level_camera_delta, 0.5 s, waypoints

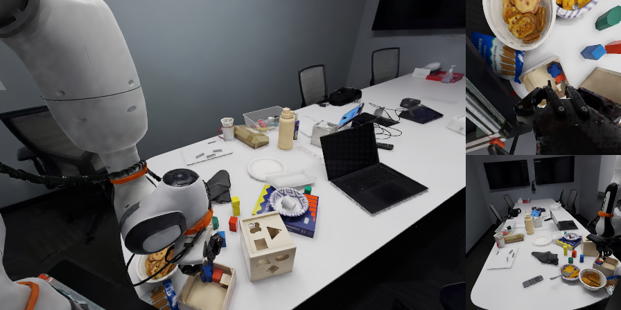R -120 585 302, 0 100 -1, 73 0 68, 30. Camera 683, -4 55 84, 100 7 0

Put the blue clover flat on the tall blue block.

R502514504500499500501
